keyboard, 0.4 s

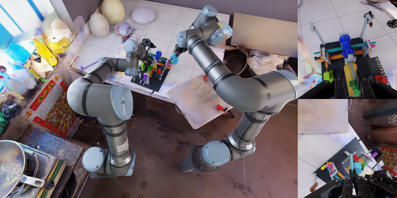R 170 792 740, -41 91 -6, -80 -39 -46, 5. L -15 890 787, 32 85 43, 78 2 -62, 30. Camera 1068, -2 89 47, 100 2 0

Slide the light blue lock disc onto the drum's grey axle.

R> x5 L> d15 r16 s9 i1 e3 x1
